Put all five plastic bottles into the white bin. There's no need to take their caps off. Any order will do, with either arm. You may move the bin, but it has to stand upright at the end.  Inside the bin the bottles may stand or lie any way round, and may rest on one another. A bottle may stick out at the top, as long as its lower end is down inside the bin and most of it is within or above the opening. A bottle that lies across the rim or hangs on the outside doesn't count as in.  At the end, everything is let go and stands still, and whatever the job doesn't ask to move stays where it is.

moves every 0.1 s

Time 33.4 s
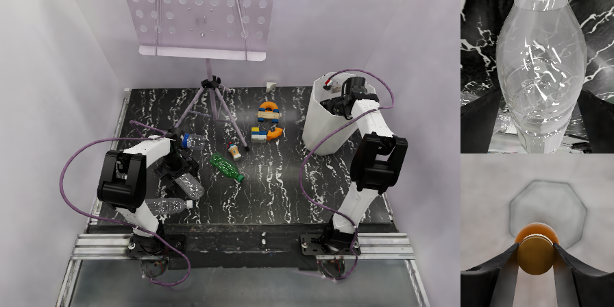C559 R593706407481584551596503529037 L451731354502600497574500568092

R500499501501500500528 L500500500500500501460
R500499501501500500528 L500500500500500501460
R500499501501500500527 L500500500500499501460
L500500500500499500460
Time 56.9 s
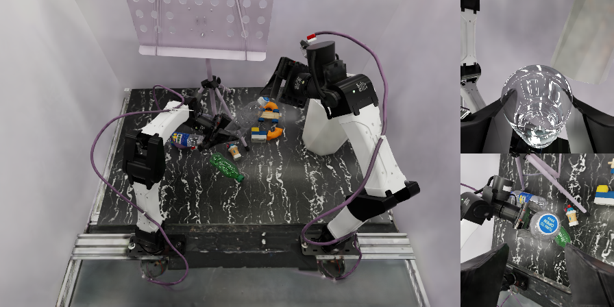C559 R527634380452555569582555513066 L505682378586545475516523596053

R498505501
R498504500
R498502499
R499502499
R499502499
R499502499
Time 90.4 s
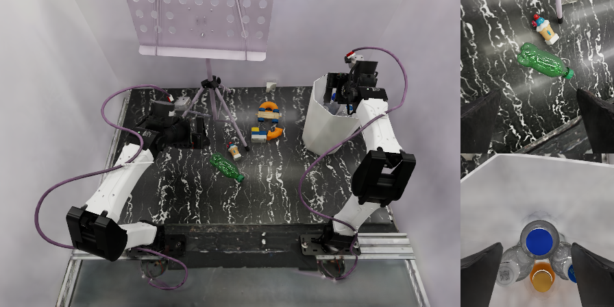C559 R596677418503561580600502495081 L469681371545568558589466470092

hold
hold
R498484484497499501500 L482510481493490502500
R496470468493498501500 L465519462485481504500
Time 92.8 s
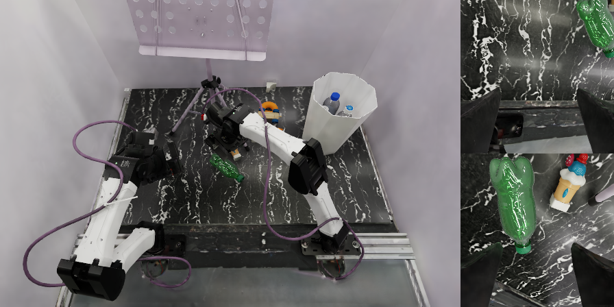C559 R495709375482596523570496571081 L446691346515584552594472519092

R470530488494495499500
R486513492496499500500
R497499495
R499494497498502502500
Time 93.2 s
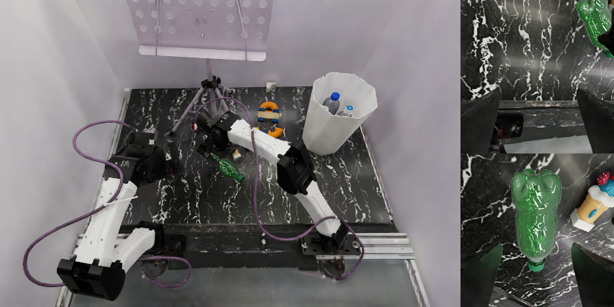C559 R489716372483597519566497575081 L446691346515584552594472519092

R500495497498502502500
R500495497498502501500
R501496497
R501496498
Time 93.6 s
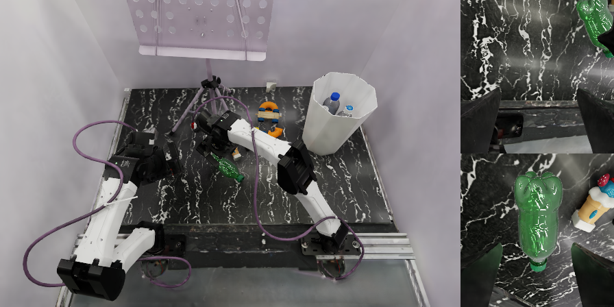C559 R488715372481596519567498574081 L446691346515584552594472519092

R503498497
R504499497
R504499498
R503499499
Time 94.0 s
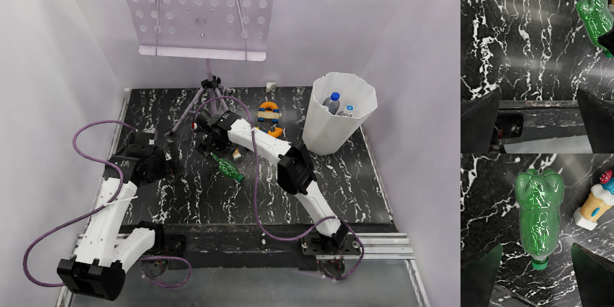C559 R489715372482597518568499573081 L446691346515584552594472519092

R502499500
hold
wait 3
R495514506501499501500
R489528511501498502500
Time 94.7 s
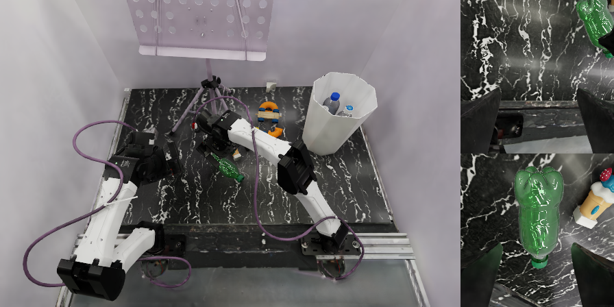C559 R489715372482597518568499573081 L446691346515584552594472519092

R486539514
R484549515
R486553513
R488550511499498498500
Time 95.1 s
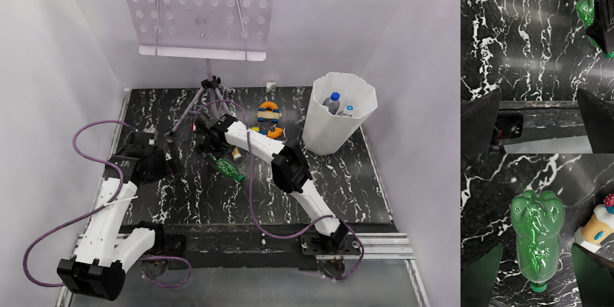C559 R486722375480596519568500573081 L446691346515584553594472519092

R489538509
R489528509
R490517508
R491511507
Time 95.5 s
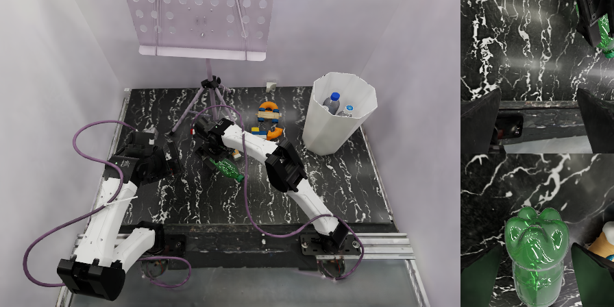C559 R485730376482597517568499573081 L446691346515584553594472519092

R493510506
R494510505
R496512504
R496513503
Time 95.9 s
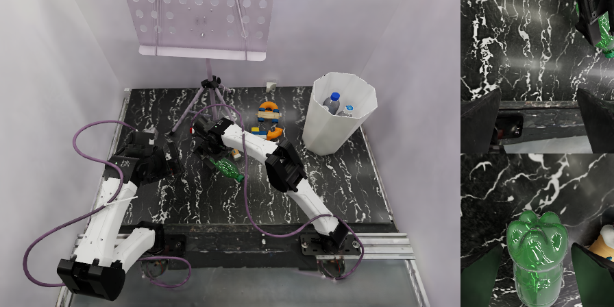C559 R484730377481596518568499573081 L446691346515584553594472519092

R497513502
R498508501
R499503501
R499499500
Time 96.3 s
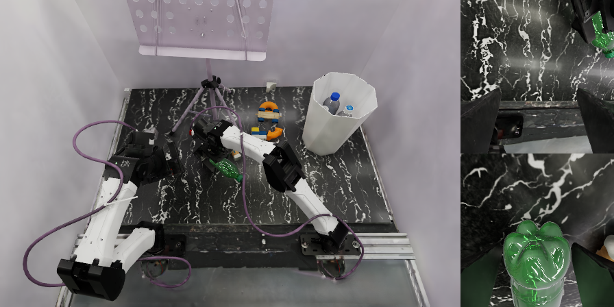C559 R483733378481596518567499574081 L446691346515584553594472519092

hold
R501498499
R501499498
R501499498
R501499498
R501499498
R501499498
R501499498
R501499498
R501499499
R501499499
R501499499
R501499499
R501498499
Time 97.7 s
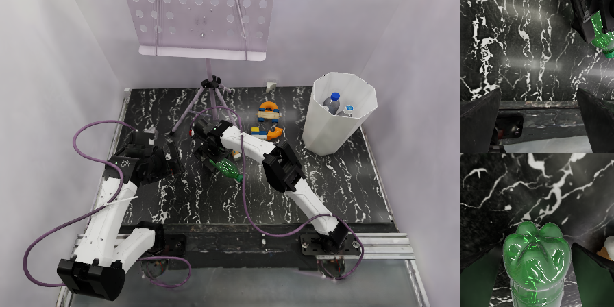C559 R483734378481596518567499574081 L446691346515584553594472519092

R500498499
R500497500
R500497500
R500497500500500500460
R500497500500500500460
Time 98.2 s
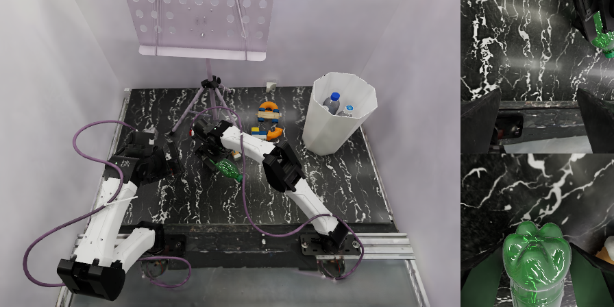C559 R483734378481597518567499574061 L446691346515584553594472519092

R500497500500500500460
R500497500500500500460
R500498500500500500460
R500497500500500500460
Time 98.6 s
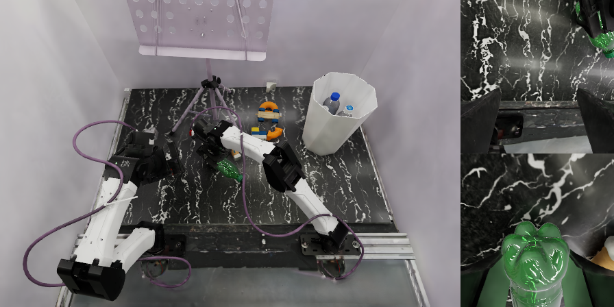C559 R483734378481597518567499574050 L446691346515584553594472519092

R506482497501500499490
R511467495
R523443498506499499490
R532422504511499500490
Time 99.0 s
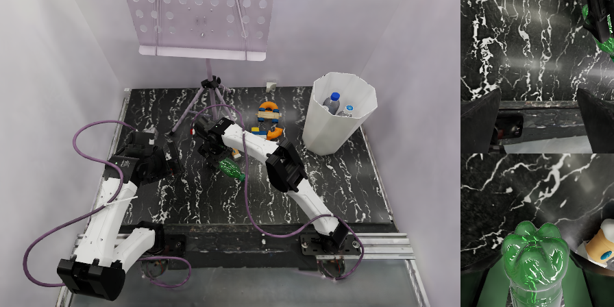C559 R486726376482597518567499575050 L446691346515584553594472519092

R543411513516499500490
R551411521519499500490
R559422527520501498490
R562433528520501497490
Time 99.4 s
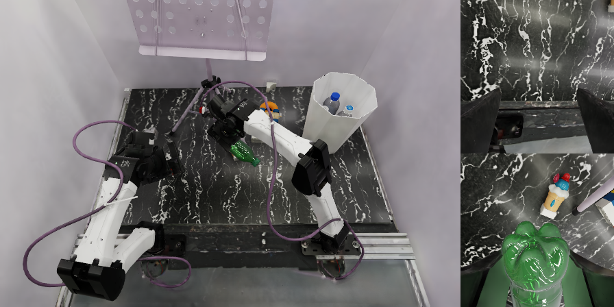C559 R496699379476591533567491574050 L446691346515584553594472519092

R562438528520502496490
R561438528521502497490
R560434529523502498490
R560433528524502499490
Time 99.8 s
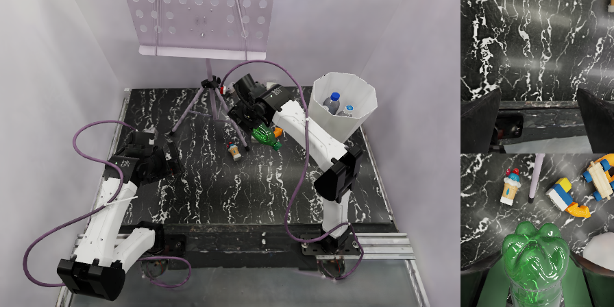C559 R517674386476582552569476568050 L446691346515584553594472519092

R559431529526502499490
R557430531527503500490
R554429535529504501490
R552427539530504503490
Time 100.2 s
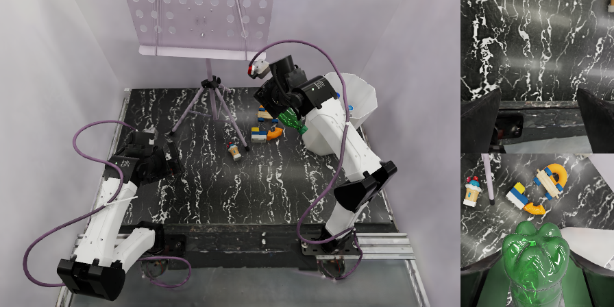C559 R533656391477570568572465561050 L446691346515584553594472519092

R552424545533505505490
R553419550535505508490
R557424553536505510490
R560431555535506511490
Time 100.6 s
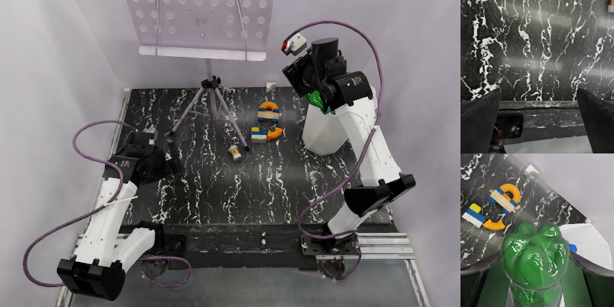C559 R557636403483547587580455540050 L446691346515584553594472519092

R562458549527507508490
R562485543518509505490
R538499533511505503490
R516499524508501502490
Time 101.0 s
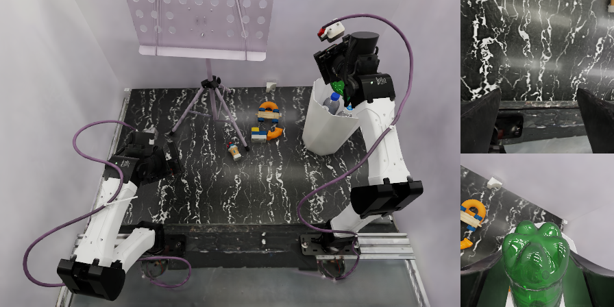C559 R577633411492536593586455525050 L446691346515584553594472519092

R498491518508498501490
R493489516508496501490
R495491515507497500490
R495492514507498500490
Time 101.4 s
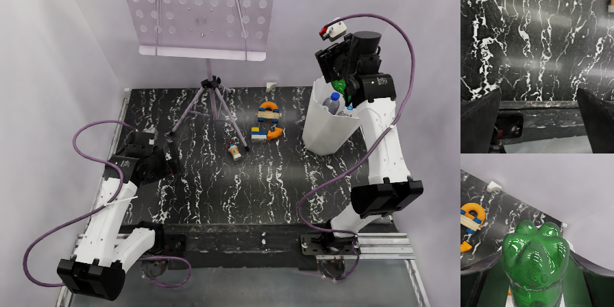C559 R576632412490533594586455525050 L446691346515584553594472519092

R497493513506499500490
R498496512505500500490
R498499510
R499503508
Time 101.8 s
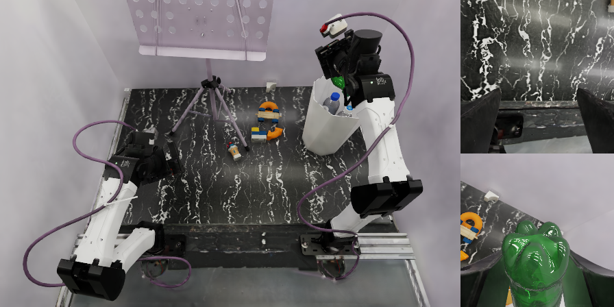C559 R576629414489528595586454523050 L446691346515584553594472519092

R499504505
R500504501
hold
R501500498
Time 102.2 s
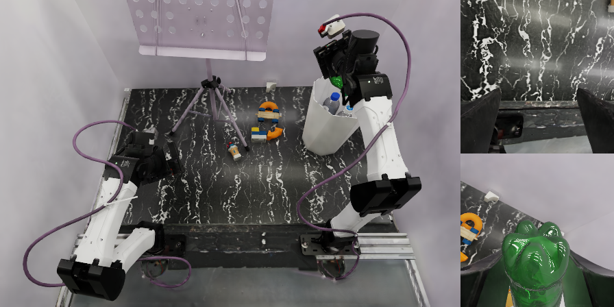C559 R576631415489528595586454523050 L446691346515584553594472519092

R501499498
R501499498
R501499498
R501499498
R500499498
R500499498
R500499498
hold
R500499498
R500499498
hold
R510511503501504508490
R519523508502509515490
R530537511503513524490
R537537514506515529490
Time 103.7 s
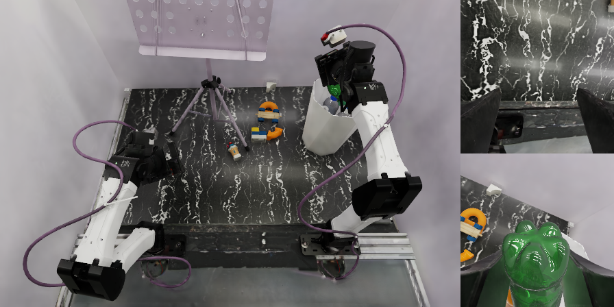C559 R580643416493532594592464518050 L446691346515584553594472519092

R539537511508516529490
R536535508508514527490
R531529504508512523490
R528525504507510520490
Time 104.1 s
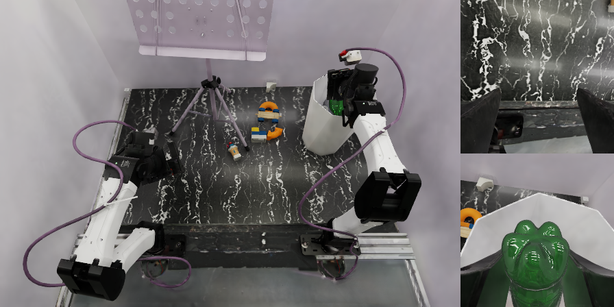C559 R592663417502534594599486503050 L446691346515584553594472519092

R524520503507509517490
R522519502506508515490
R518518501504506511490
R517517500503505509490
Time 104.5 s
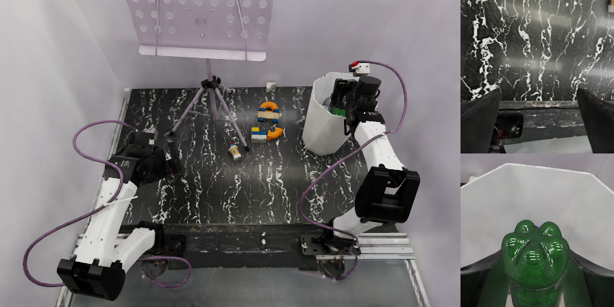C559 R598673416506535593600498494050 L446691346515584553594472519092

R511507501503503506490
R507501502503502504490
R504496503503501502490
R503495504503501502490
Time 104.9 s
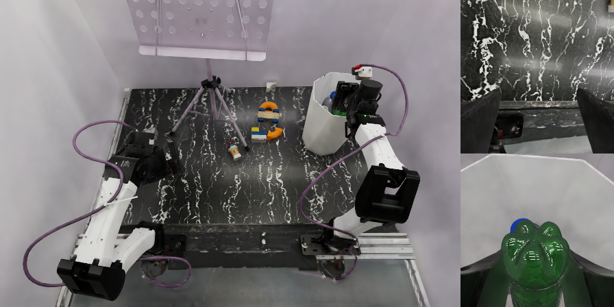C559 R600675415507535593600501492050 L446691346515584553594472519092

R503496503503501502490
R503496503503501502490
R503497503
R503499502
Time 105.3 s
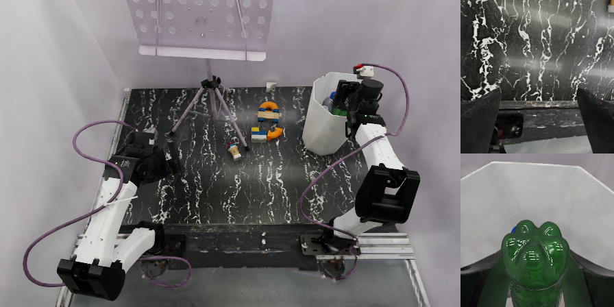C559 R600674416507533594600503491050 L446691346515584553594472519092

R502501501
R501503500
R500504500
R500503500
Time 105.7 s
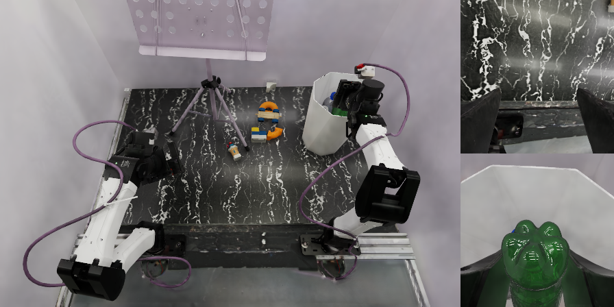C559 R601673416507532594600503491050 L446691346515584553594472519092

R500503500
R500502500
R500502500
R500502500
R500502500
R500502500
R500502500
R500502500
R500502500
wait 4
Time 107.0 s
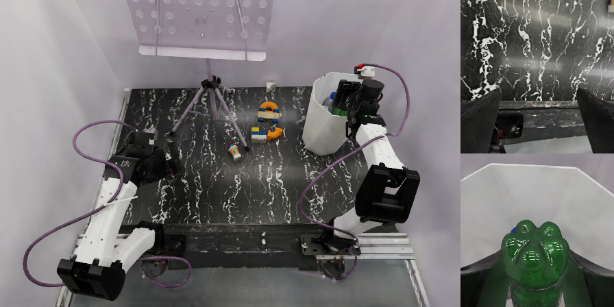C559 R601674416507532594600503491050 L446691346515584553594472519092

R500500499500500500525
R500500499500500500525
R500500500500500500524
hold
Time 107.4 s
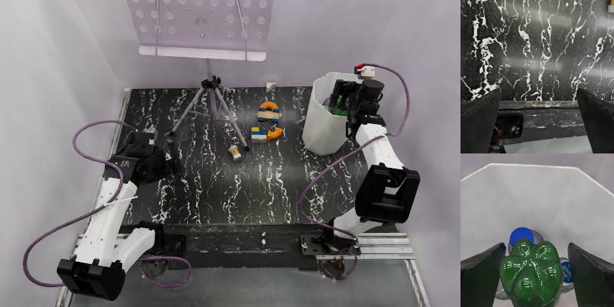C559 R601674416507532594600503491073 L446691346515584553594472519092

hold
hold
hold
R498492493496500499500
R497483486492500499500
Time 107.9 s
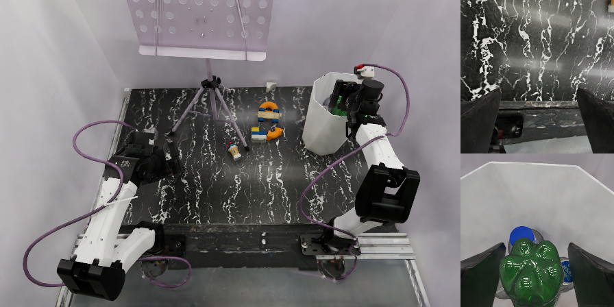C559 R601675416507535594600503491074 L446691346515584553594472519092

R488463481491501496500
R480440479494502493500
R458431478499499491500
R440432476502497489500
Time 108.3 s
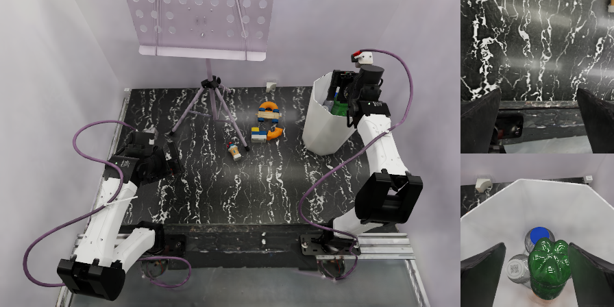C559 R595664414507539592600500492074 L446691346515584553594472519092

R426452472502494489500
R422469472501494490500
R423494472498494491500
R426507473497495491500
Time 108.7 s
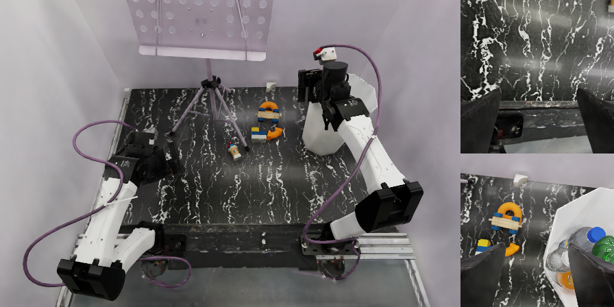C559 R563655407496539592599491508074 L446691346515584553594472519092

R432521475495496492500
R435535478493497493500
R440554481490498493500
R443569484487499492500
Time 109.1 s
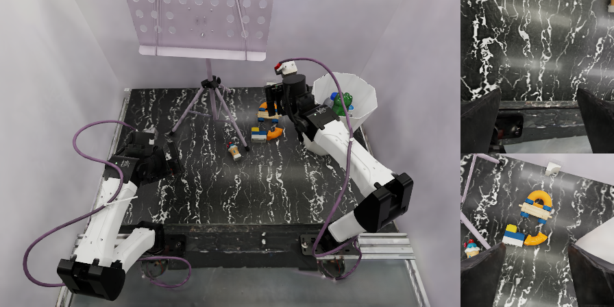C559 R541661400489543589597486519074 L446691346515584553594472519092

R445575484487500491500
R446572485488500492500
R447569486490500493500
R447567487491500493500
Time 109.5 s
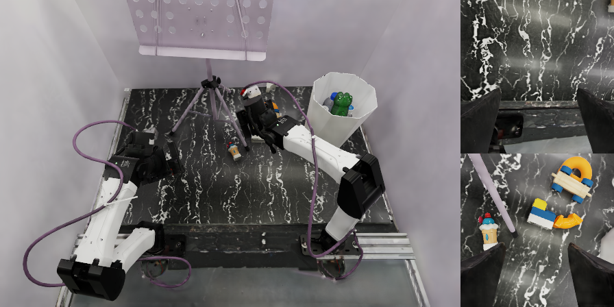C559 R521686394488559580594480529074 L446691346515584553594472519092

R447566488493500493500
R446562489495499494500
R449550492498499495500
R451537496500499497500
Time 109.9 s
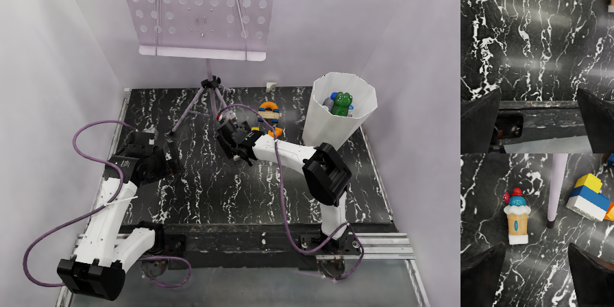C559 R506712387491571570589474538074 L446691346515584553594472519092

R467514502503500500500
R481497506505502502500
R494486508506503503500
R496482509506504503500
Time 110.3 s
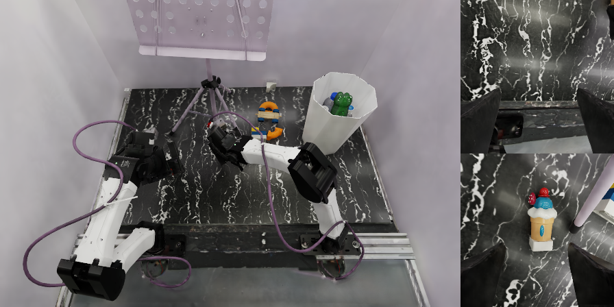C559 R498720385490573568587473542074 L446691346515584553594472519092

R497483509506504502500
R497483508506504502500
R498485507505503502500
R499491504503502501500
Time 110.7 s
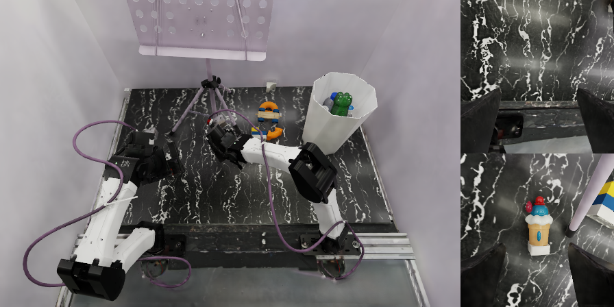C559 R497717387491570571588473538074 L446691346515584553594472519092

R500495502
R499496501
R499497500
R499498499
